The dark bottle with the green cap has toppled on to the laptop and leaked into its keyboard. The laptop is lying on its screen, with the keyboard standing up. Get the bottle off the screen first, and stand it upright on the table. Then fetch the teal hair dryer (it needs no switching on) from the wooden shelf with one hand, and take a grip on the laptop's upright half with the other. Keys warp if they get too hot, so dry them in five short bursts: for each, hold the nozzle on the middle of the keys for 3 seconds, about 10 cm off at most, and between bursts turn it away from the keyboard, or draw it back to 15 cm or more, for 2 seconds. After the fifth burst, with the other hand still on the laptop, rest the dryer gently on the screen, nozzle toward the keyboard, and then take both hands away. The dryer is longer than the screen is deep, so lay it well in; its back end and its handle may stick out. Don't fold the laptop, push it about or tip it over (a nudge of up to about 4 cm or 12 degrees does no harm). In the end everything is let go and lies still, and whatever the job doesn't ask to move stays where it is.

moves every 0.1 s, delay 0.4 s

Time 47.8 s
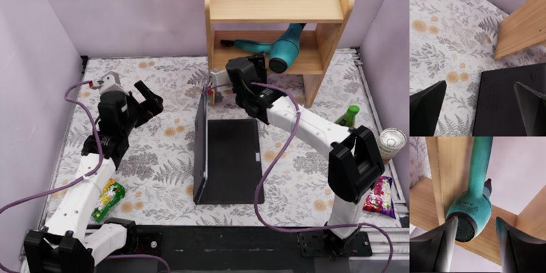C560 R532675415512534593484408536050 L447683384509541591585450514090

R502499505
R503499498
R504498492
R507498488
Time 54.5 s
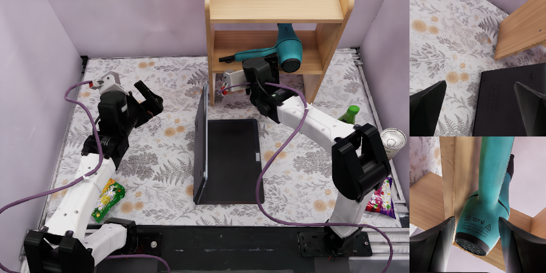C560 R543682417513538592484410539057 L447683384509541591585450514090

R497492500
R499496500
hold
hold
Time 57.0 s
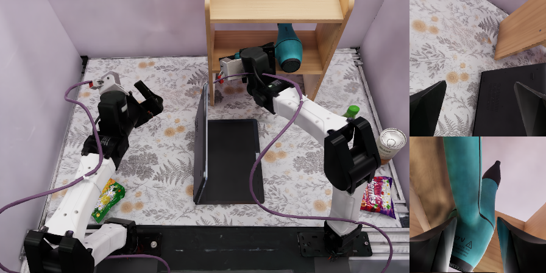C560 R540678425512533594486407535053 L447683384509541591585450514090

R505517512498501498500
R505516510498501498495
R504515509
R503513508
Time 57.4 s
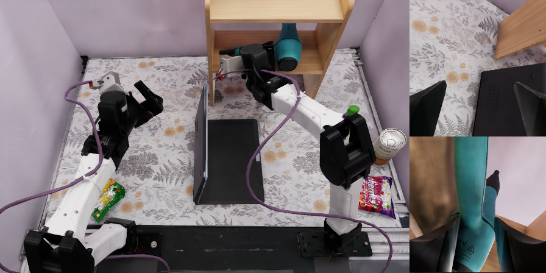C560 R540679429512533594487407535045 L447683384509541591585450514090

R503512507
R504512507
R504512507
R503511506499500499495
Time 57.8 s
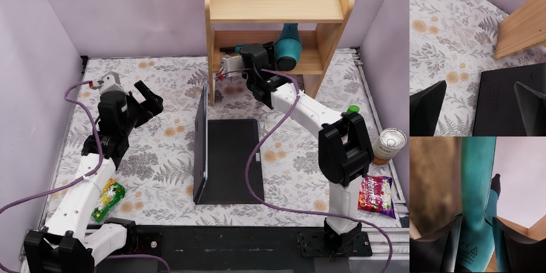C560 R541680430512534593486408536041 L447683384509541591585450514090

R502508504499500500494
R500502501
R499503500
R500503499
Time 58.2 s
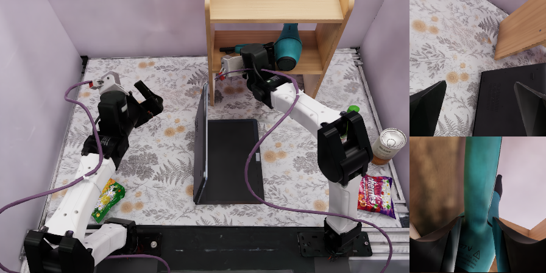C560 R542682431513535593486408537039 L447683384509541591585450514090

R500503499
R500503499
R500503499499500500485
R500503499499500500485
R501504499498500499488
R500504499498500499489
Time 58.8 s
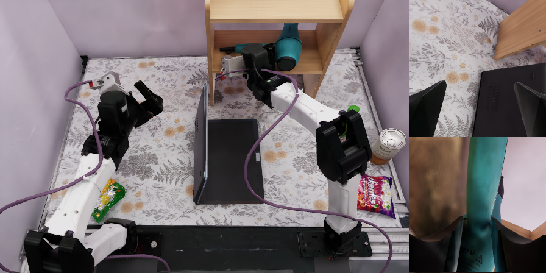C560 R542682432513535593486408536035 L447683384509541591585450514090

R500504499499500499489
R500504499
R501504499
R501504499
R500504499
R500504499
R500504499
R500504499
R500504499
R500504499
R500499498
R500495497
R500488494499500503490
R499481491500500506490
R499475486502499513490
R498468482504499519490
R498465480505499523490
R498463480507500524490
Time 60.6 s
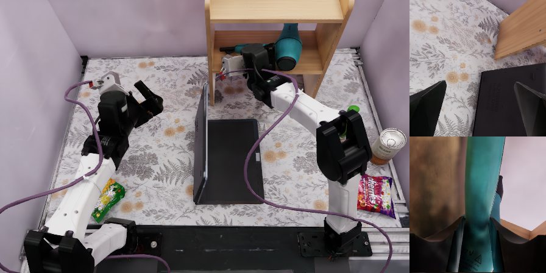C560 R542682432513534593486408536032 L447683384509541591585450514090

R498466485507500519490
R498468490508501514490
R498470493507500510490
R498471494507500508490
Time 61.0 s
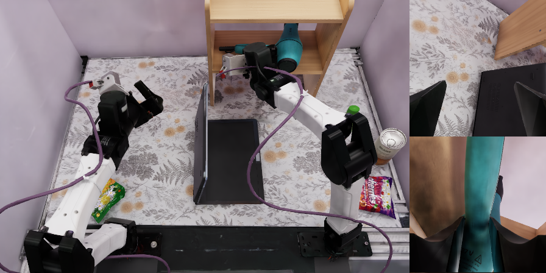C560 R541680428507537593497407537032 L447683384509541591585450514090

R498471494507500508490
R499471494507501508490
R499472495507500506490
R499474497507500504490
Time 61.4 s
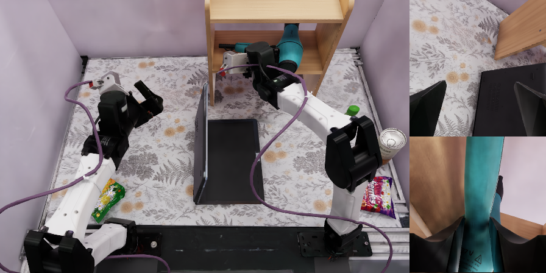C560 R541679427506537593503407537032 L447683384509541591585450514090

R501475499507500502490
R501476501507501501490
R501477501507501500490
R502478501507501500490
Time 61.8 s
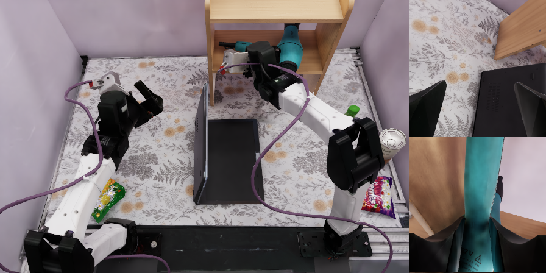C560 R541678426504538593508408537032 L447683384509541591585450514090

R502478501506501500490
R501479502506501500490
R501482502506501500490
R501486503505501500490
R500489503504501500490
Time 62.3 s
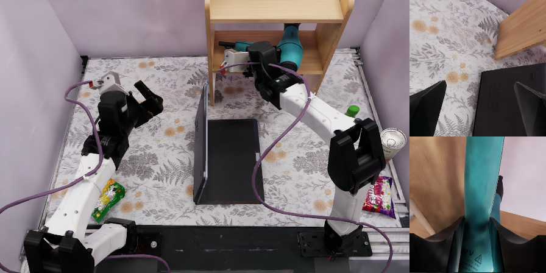C560 R541678425503537593509408537032 L447683384509541591585450514090

R501491502503501500490
R500493501
R500495501
R499496501
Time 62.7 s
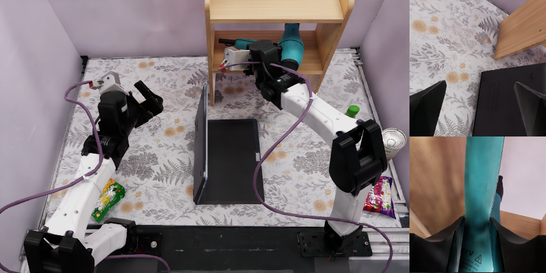C560 R541675425503534594509406534032 L447683384509541591585450514090

R499497501
R499498501
hold
hold
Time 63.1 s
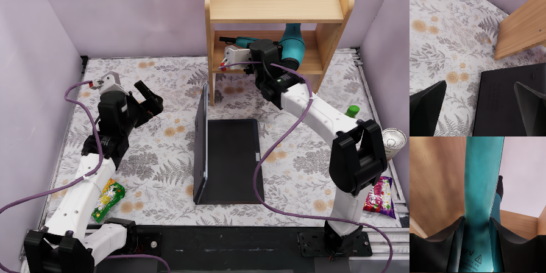C560 R542674426504533594509406532032 L447683384509541591585450514090

R499502500
R499502500
R499502500
R499502500
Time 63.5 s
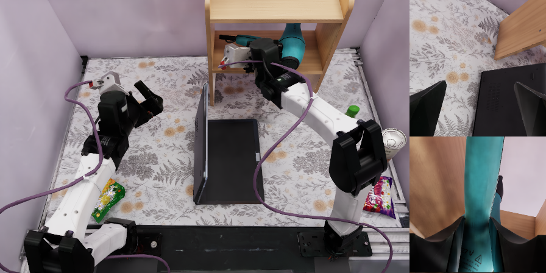C560 R542672426504532595509405531032 L447683384509541591585450514090

R499502500
R499502500
R500502500
R500505499499497498490
R500508498498493495490
R499514496498488491490
R500519494497483488490
R499519494497485490490
R501519498497486491490
R502517501498488492490
R503517500498489492490
R503518500498490494490
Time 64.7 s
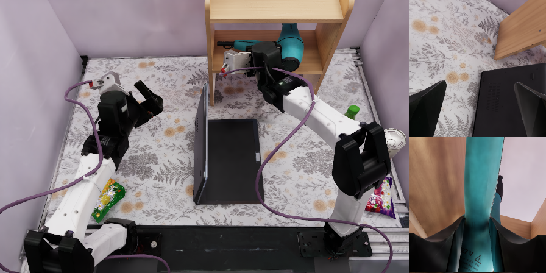C560 R540675424496534594498406534032 L447683384509541591585450514090

R503517501499492495490
R503514501500493497490
R504513502500495498490
R504511502500497500490
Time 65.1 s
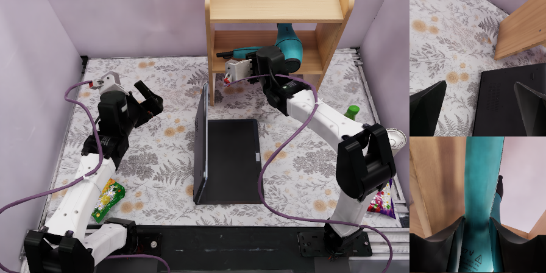C560 R540678424491536593488407535032 L447683384509541591585450514090

R504509502
R504509502
R505510501
R505511501
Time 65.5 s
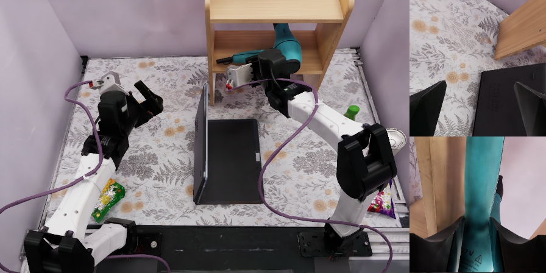C560 R540680424488537592484408535032 L447683384509541591585450514090

R505511501
R504510501
R503505500
R500503500
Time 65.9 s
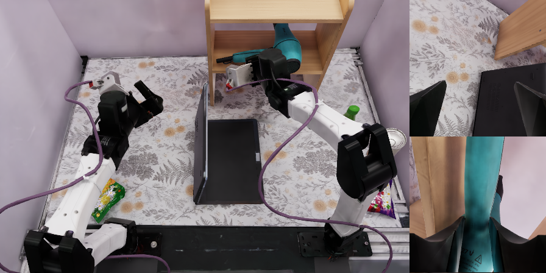C560 R540679424487536593484407534032 L447683384509541591585450514090

R499504499
R499504499
R499504498
R499504499
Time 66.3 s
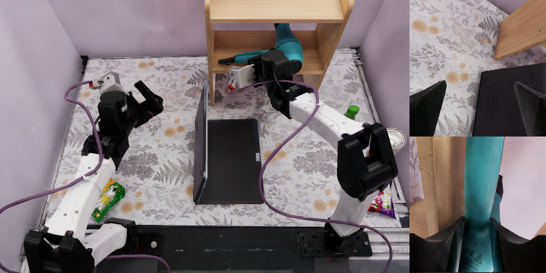C560 R541681425487536593484407534032 L447683384509541591585450514090

R500503499
R500503499
R500503499
R500503499
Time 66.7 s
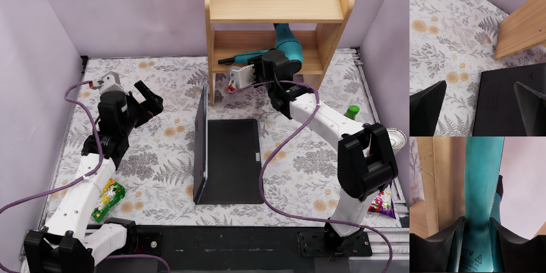C560 R541681425486535593484407533032 L447683384509541591585450514090

R500503499
R500503499499500500507
R500503499
R500503499
R500503499
R500503499
R500503499499500500514
R500503500
R500504500
R499509501497500499491
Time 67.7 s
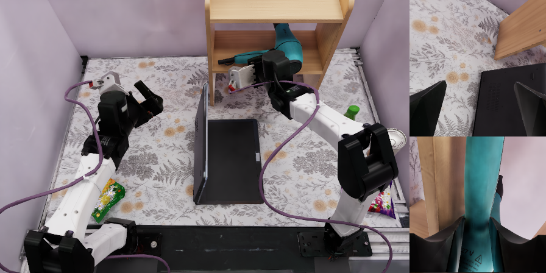C560 R541681425486535593484407533032 L447683384509541591585450514090

R499511501497500499490
R499510501497500499492
R499510501497500499500
R499510501
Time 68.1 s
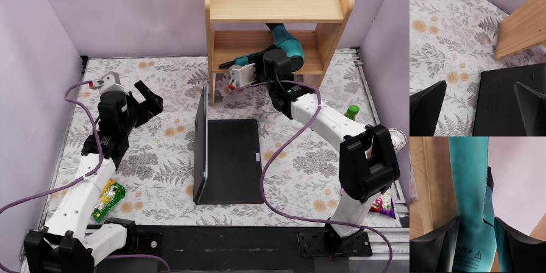C560 R541679424486534593485406531044 L447683384509541591585450514090

R499510501
R499509501497500499507
R499509501498500499507
R499509501498500499506
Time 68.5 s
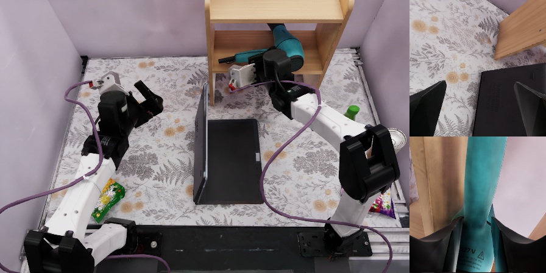C560 R541679424486534593485406532037 L447683384509541591585450514090

R499507501
R499506501
R500505501
R500505500499500499508
R500505500498500499508
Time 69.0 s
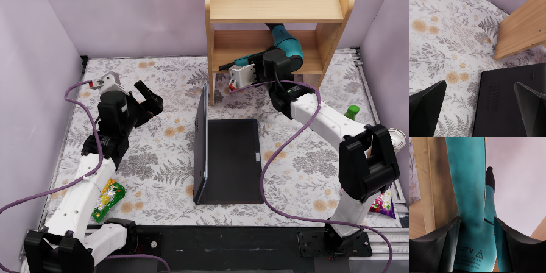C560 R541679424486534593485407532044 L447683384509541591585450514090

R500504500499500499506
R500503500
R500502500
hold
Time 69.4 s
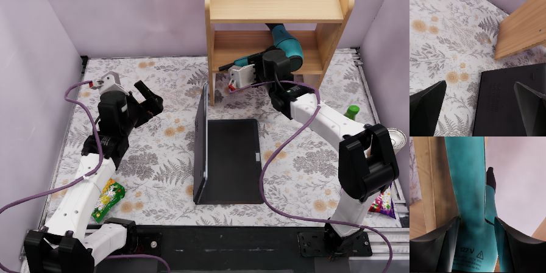C560 R541680424486535593484407533051 L447683384509541591585450514090

hold
hold
hold
hold
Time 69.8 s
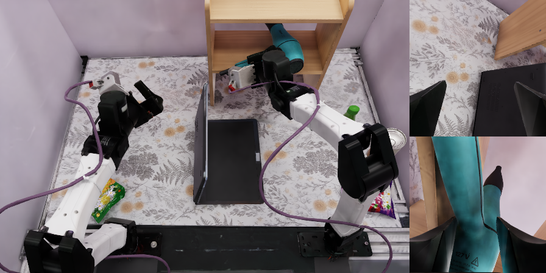C560 R541681424486535593484407533051 L447683384509541591585450514090

hold
hold
hold
hold
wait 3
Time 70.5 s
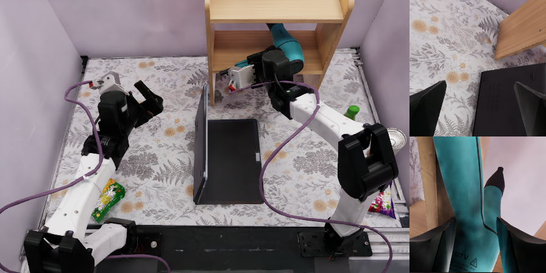C560 R541681425486535593484407533052 L447683384509541591585450514090

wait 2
R500502501500502499500
R500503502500504497500
R500505503501506495496
R500506505501508493500
R498506504502508492495
R498504504502508493500
R500501502502506495500
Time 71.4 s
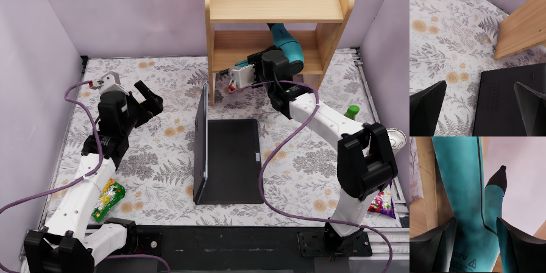C560 R542681425489535593483407533051 L447683384509541591585450514090

R501497501502504498500
R501497500
R500497500
R499498501
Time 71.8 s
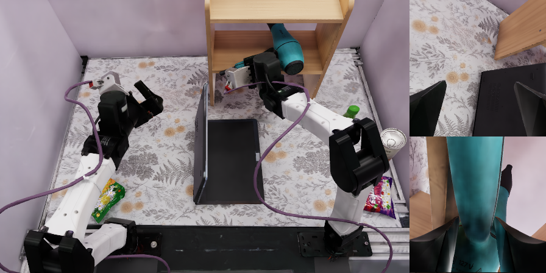C560 R541684426498536593479409534046 L447683384509541591585450514090

R499498501
R499498501
R498498500
R499498500
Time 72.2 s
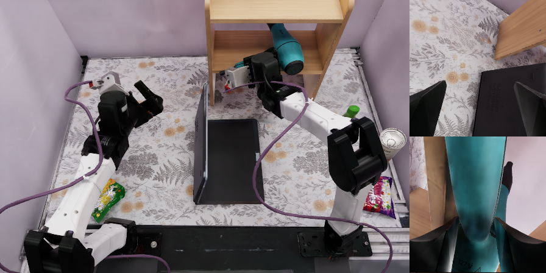C560 R542684426501535594478409534046 L447683384509541591585450514090

R499498500
R499498501
hold
hold
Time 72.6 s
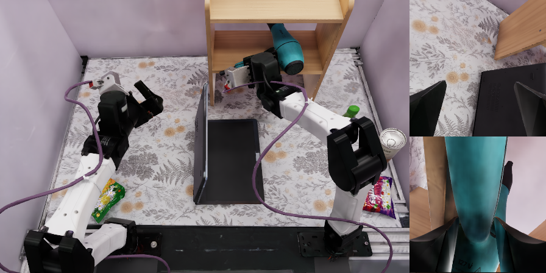C560 R542683426501535594478409534046 L447683384509541591585450514090

hold
hold
hold
R499501500500499500493
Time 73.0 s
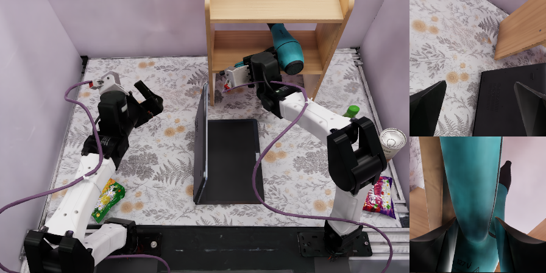C560 R542683427501534594478408534046 L447683384509541591585450514090

R499501501500499500493
R499501501500499500490
R499501500500499500495
R499502500
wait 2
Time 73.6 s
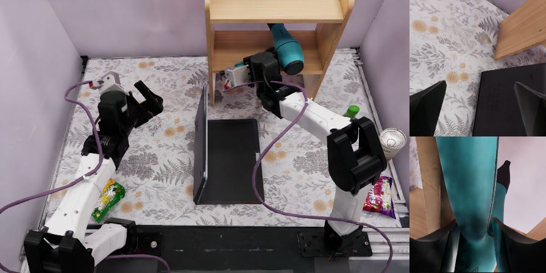C560 R542683427501534594478408533039 L447683384509541591585450514090

hold
R500501500500500500484
R500501500500500500484
R501501500500500500487
R501501500500500500488
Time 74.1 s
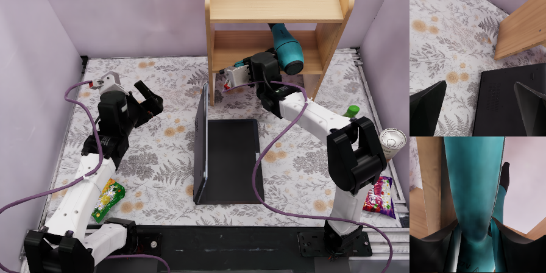C560 R542683427501534594478408533036 L447683384509541591585450514090

R501501500500500500488
hold
hold
hold
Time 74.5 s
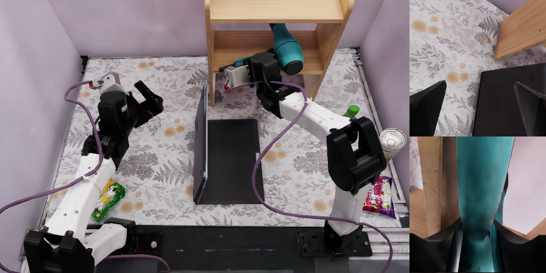C560 R542683427501534594478408533032 L447683384509541591585450514090

hold
hold
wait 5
R500497499
R500494499
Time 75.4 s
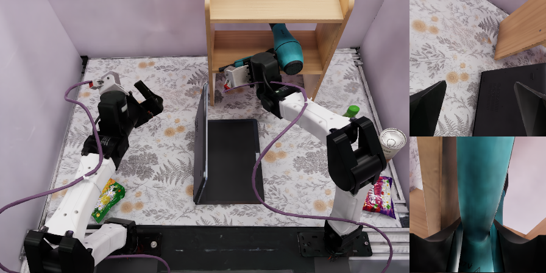C560 R542683427501533594478408533032 L447683384509541591585450514090

R500488498499500501490
R500483497499500503490
R500478494499500507490
R500472491500500512490
R499468488501500517490
R499465485501499521490
R499464485502499522490
R499463486503500521490
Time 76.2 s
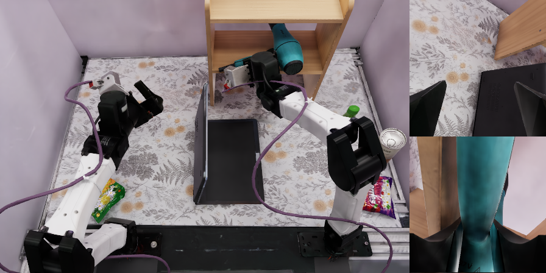C560 R541683427500535594479408534032 L447683384509541591585450514090

R499466489504500516490
R501468492504501511490
R502470494505501507490
R503471495505501506490
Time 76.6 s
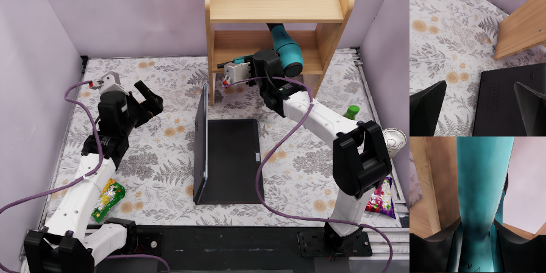C560 R540680424493537593494407536032 L447683384509541591585450514090

R503471495505501505490
R503471495505501505490
R503472496505501504490
R502473498505501503490
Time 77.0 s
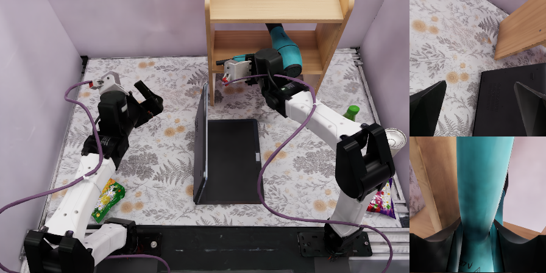C560 R539680423492537593499407537032 L447683384509541591585450514090

R502474500506500502490
R501475502507500501490
R500475503508500501490
R500476504508500501490
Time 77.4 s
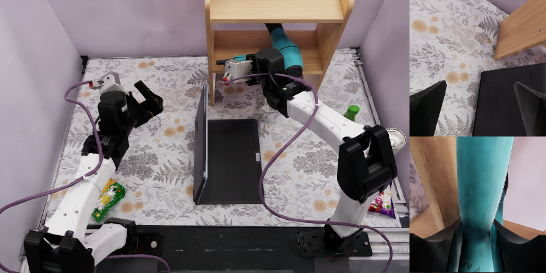C560 R540679421491539592502408539032 L447683384509541591585450514090

R501478504507501501490
R501481503506501501490
R501487503505501500490
R501493502503501500490
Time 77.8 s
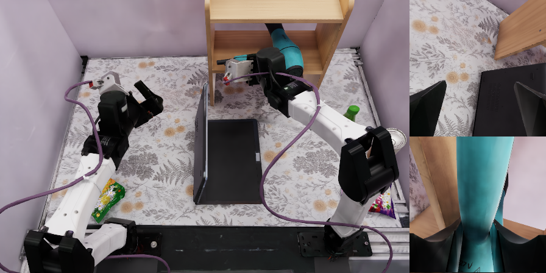C560 R540678421490538592503408539032 L447683384509541591585450514090

R502499502
R502502501
R502503501
R501503500
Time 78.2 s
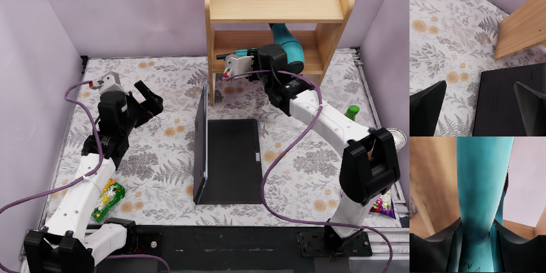C560 R539673421489533594504406534032 L447683384509541591585450514090

R501503500
R500503500
R500503500
R500503500
